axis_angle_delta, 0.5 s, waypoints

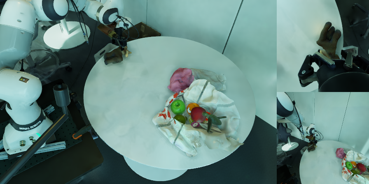R 589 391 87, -2 -1 -100, -26 97 -1, 89. Camera 172 -672 999, 30 56 -77, 88 -47 0

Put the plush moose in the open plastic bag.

position: 0.6 0.4 -6.4; rotation: 0.50 -0.79 0.35 1.1; gripper: 8.8
